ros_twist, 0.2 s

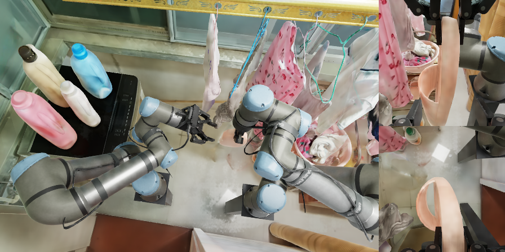R 212 -84 1225, 0 -1 -100, -100 5 0, 25. L 221 7 1180, -4 -86 -51, -100 5 0, 63. Camera -128 62 2103, 37 5 -93, 14 -99 0

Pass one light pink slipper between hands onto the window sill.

right_twist: {linear: {x: 0.000, y: 0.000, z: 0.000}, angular: {x: 0.00, y: 0.00, z: 0.00}}
right_gripper: {position: 0.000}
left_twist: {linear: {x: -0.015, y: -0.085, z: -0.038}, angular: {x: 0.00, y: 0.04, z: 0.00}}
left_gripper: {position: 0.064}
